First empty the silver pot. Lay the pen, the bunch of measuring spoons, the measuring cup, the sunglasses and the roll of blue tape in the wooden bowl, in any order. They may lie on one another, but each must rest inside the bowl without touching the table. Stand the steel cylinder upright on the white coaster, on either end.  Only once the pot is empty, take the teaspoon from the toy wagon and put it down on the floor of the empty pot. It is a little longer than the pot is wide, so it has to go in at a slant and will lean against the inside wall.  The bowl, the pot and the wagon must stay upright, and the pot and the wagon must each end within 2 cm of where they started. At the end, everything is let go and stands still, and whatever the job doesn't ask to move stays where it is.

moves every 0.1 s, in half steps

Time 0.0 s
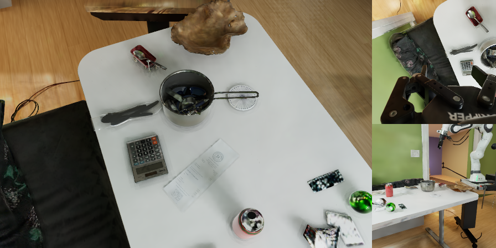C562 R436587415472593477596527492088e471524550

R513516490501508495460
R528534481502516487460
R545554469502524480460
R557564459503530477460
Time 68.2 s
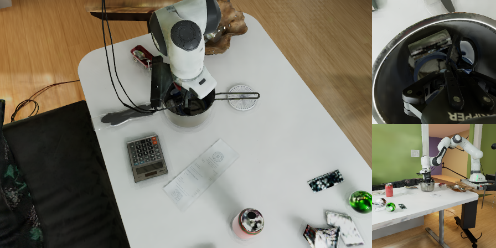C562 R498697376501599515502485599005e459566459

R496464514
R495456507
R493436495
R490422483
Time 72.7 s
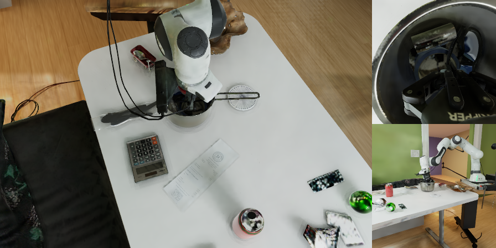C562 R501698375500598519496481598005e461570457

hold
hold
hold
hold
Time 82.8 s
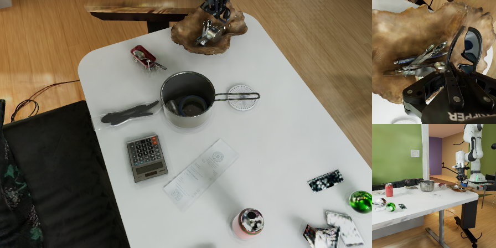C562 R527685461514599510578483560005e479526506

R531532505504496495496
R530528503502496496496
R529524502
R529522502
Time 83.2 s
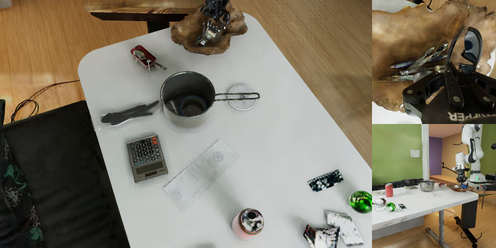C562 R527688462515598510578482560005e478529500

R528522500
R527518498
R527514498
R528508497
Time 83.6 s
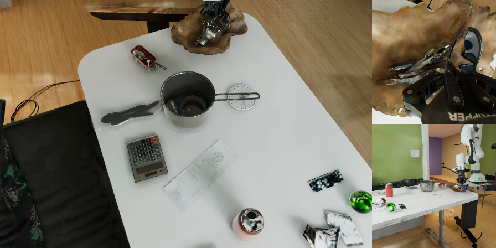C562 R527691462515598511578482560005e478530497

R527504495501496497516
R527502495501494497516
R526502494501494497515
R523502496
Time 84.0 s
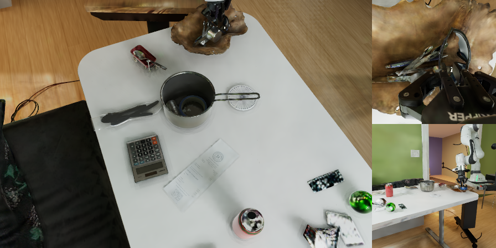C562 R529691462515598510577482561021e478530496

R515504498
R507504500
hold
hold
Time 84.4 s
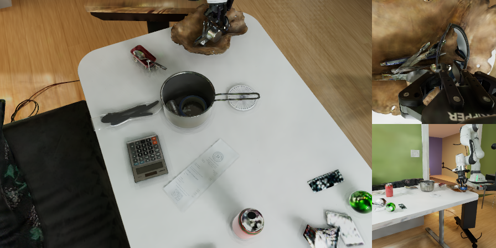C562 R531691462516598511576480562021e478531494

hold
R497498502
R497498502
R497498502
R497498502
R497498502
R497498502
R497498502
R497498502
R497498502
R497498502
R497498502
R497498502
R497496499
R497496499
R497496499
hold
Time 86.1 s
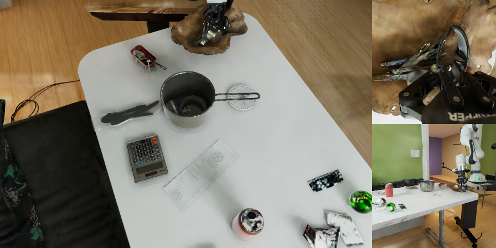C562 R531691462516598511576481562021e478531495

R497474499
R497452499
R495422491
R488400484498494501500
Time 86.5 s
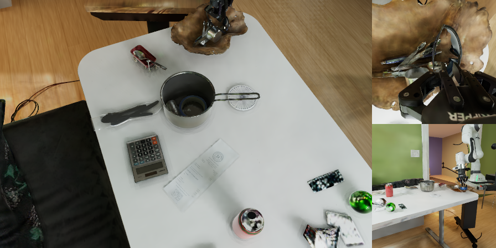C562 R532687462517598513577479560021e477529499

R475392454497478499500
R469388423498462497500
R468410403499456494508
R472434393501456490508
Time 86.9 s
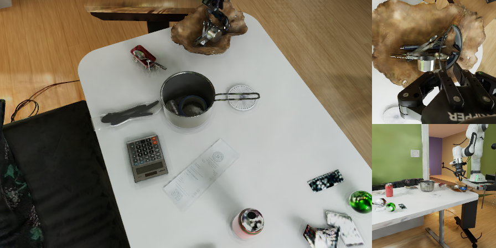C562 R527673456513598515569480569023e482524519

R476460400503460489505
R479482401505460485500
R483494399509460483500
R489502398509462481500
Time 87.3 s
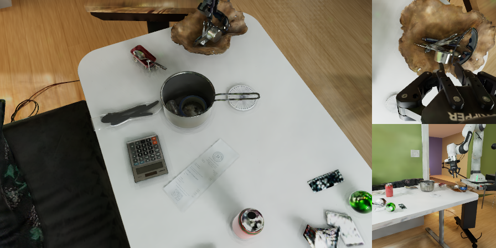C562 R519666442509598518553480583029e478524513

R490506392509462481500
R491510389511462480500
R489512390509462481500
R488512389509462481500
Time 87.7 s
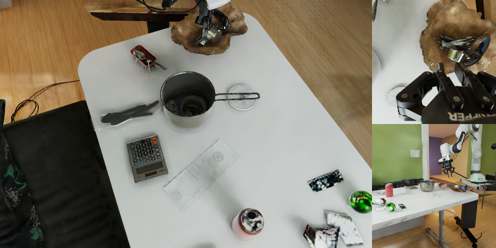C562 R514665429508597522537476590029e470528500

R487514387509462481500
R486516390510462482500
R485518388510462482500
R483520387510462482500
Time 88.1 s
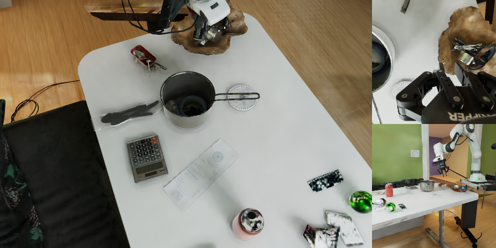C562 R509664416506596527519473594029e463533489

R484524389509462483500
R483526387509462483500
R481528388509460483500
R481530388509462483500
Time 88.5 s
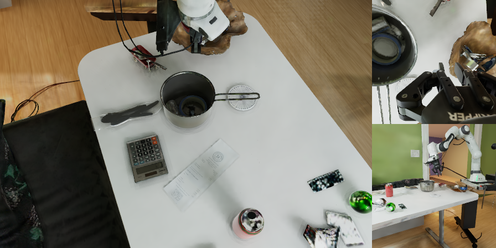C562 R505662402504595530501470595029e459541479

R478536388509460483500
R477540386510460485500
R478544392510462485500
R482566397510464485500
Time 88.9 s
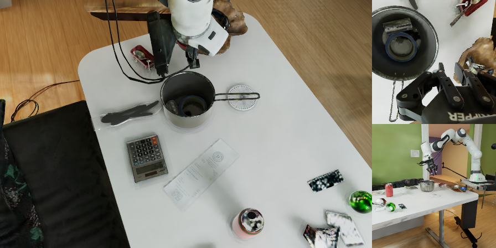C562 R500661390501595533485468594029e457549471

R483586408508468486500
R489590425509474488500
R495600447507484489500
R499600463507490491500
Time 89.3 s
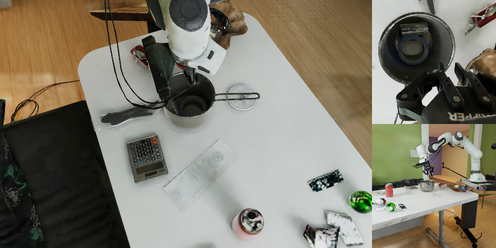C562 R498667380500594535472467590029e458561462

R498596473505494493500
R500588479505494493500
R499580482503494494500
R498574485503494494500
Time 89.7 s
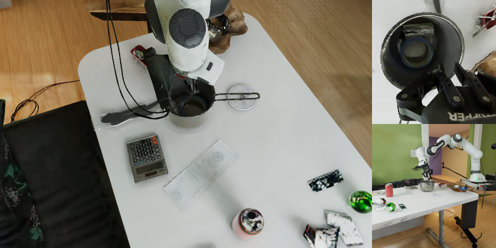C562 R498673378500593536472466589029e459566459

R498572485501496495500
R499570487501496495500
R499570487501496495500
R499572487501496495500
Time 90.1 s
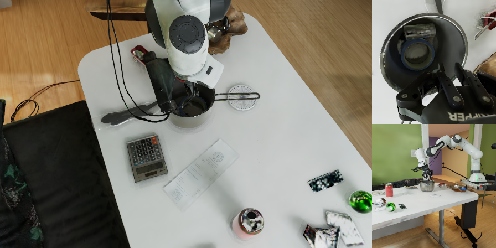C562 R498676378500593537472465589029e459568458

R499570487501496495500
R500564488500496496500
R500560488499496494500
R500556488499496494500
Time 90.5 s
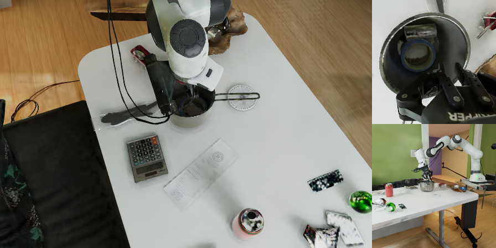C562 R498677378500593537472465589029e459569458

R500554488499496494500
R500554488499496494500
R501550490500496496500
R502538492
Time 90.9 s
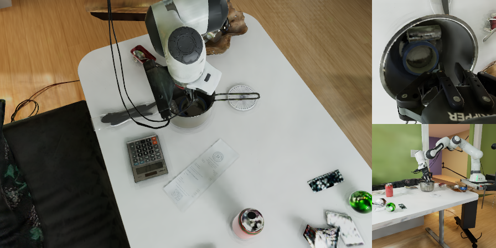C562 R498683377501593537470465589029e459572456

R503520494
R501504495
R501492497
R497488499
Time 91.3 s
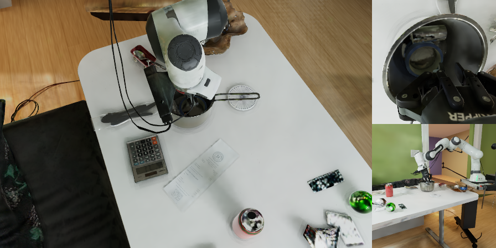C562 R498685376502593536469466589029e460574455

R498490504
R497494506
R496494509
R496494509
R496494509
R496494509
R496494509
R496496509
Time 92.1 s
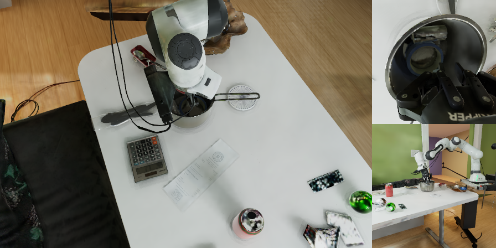C562 R498684376502593536469466589029e460574455

R496498509
R497498506
R498500504
hold
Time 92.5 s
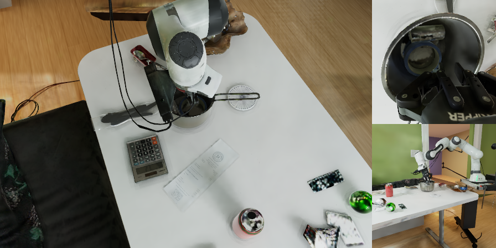C562 R498684377501593537469466588029e460573456

hold
hold
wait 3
R507522505
R512544509
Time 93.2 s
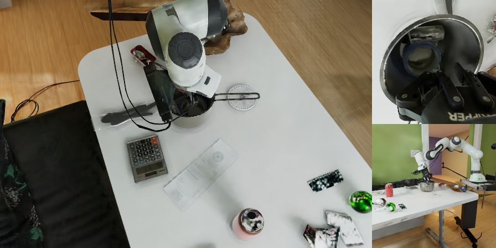C562 R498685377501593537468465588029e459574456

R514566508
R512584500
R513584495
R513578495496504498500
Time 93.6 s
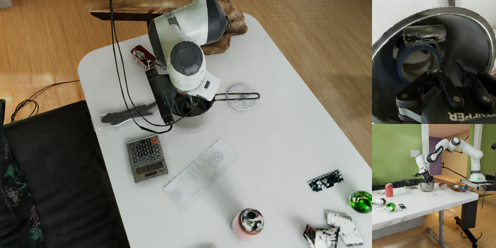C562 R498693380500592539468463587029e459576455

R515564494496504498500
R514554492495504499500
R513540490495504499500
R513538490495504499500
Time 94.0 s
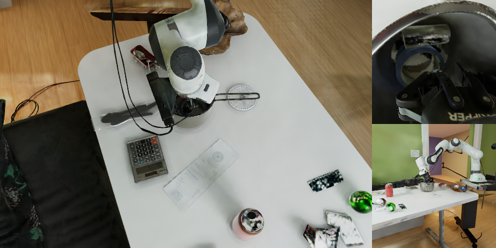C562 R498696381501592539468464587029e459577454

R511538491495504499500
R511538491495504499500
R511538491
R509538492
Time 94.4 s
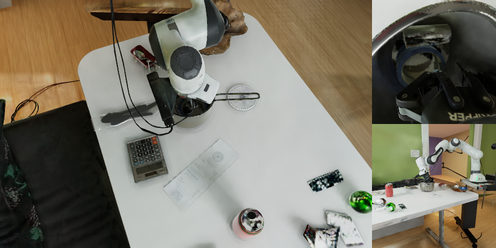C562 R498696381501592538468464588029e459578454

R509536492497504499472
R509532495497502499472
R508520490497502499476
R507508489497502499486
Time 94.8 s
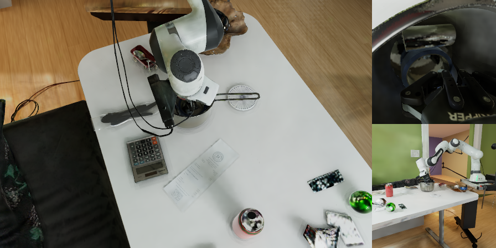C562 R499700381502593538468465588013e459579454

R507506489497502499488
R507506489497502499488
R507506489497502499488
R507506489
R507506489
R507506489
R507506489
R505494497
R506484506
R506470506
R505458509
R501426506
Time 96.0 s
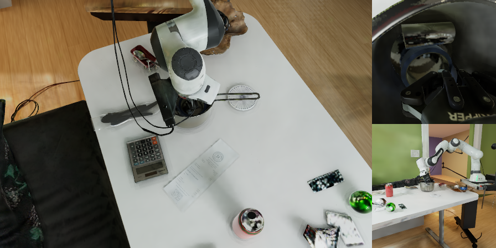C562 R499699381501593537468465588012e459577454

R498398504
R495368503
R493348509
R495340515
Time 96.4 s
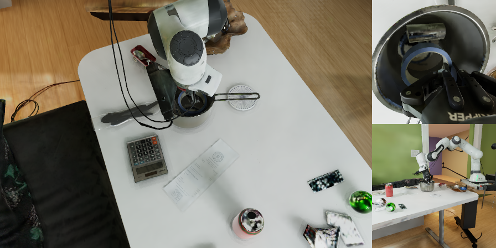C562 R499685378502594535469468589011e458571457

R500342523
R503370528
R504398530
R501434530506500499490
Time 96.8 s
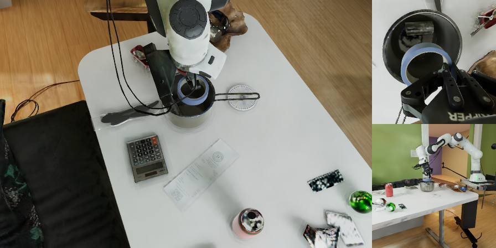C562 R499669379501594534469468590011e459563461

R502460527506500499490
R501472525508500498490
R502476524507502496490
R502474520505502497490
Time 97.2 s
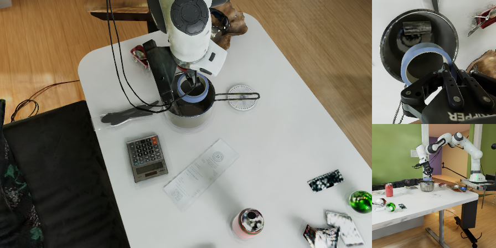C562 R499668380500594535469467589011e459561462

R504474519505502497490
R502474515
R502480511
R500488507
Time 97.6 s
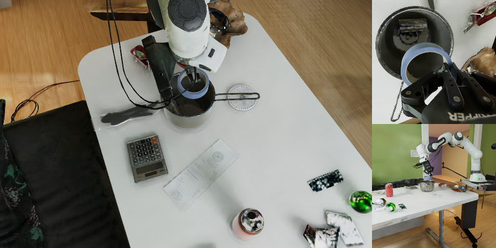C562 R499664381502593537469466589011e458560462

R500496504
hold
R500504500
R501504497
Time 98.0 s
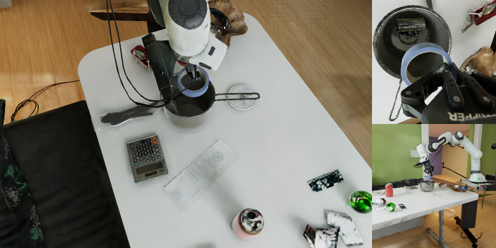C562 R499664382501593537469465589011e458559463

R500502496
R501502495
R501502495
R501502495
R501502495
R501502495
R501502495
R501502495
R501502495
R501502495
R501502495
R502502496
R502504496
R501504497
R501504497
R504500526498508501490
R506496554498516501490
R508492585498524504490
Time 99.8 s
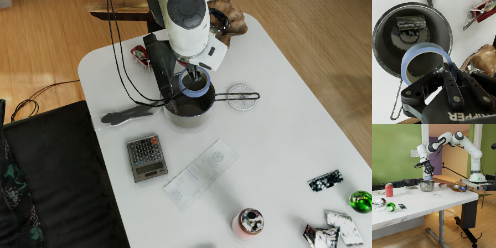C562 R501665384504593537472466590011e458558464

R504484609498528508490
R496476623495530512490
R490476606495524512490
R486480610495524512490
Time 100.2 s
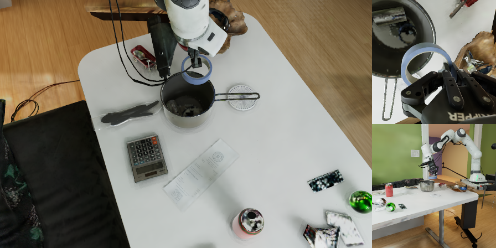C562 R503663395508593536484466593011e456549472

R485484613494526513490
R487488621494530513490
R486490603495524512490
R484492607495526515490
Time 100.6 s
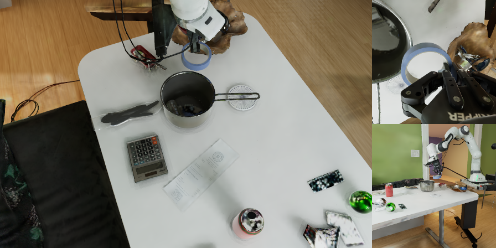C562 R505663408510593534495466594011e458540481

R485496609495528515490
R487500616494530513490
R484498600494524513490
R481502599493526516490
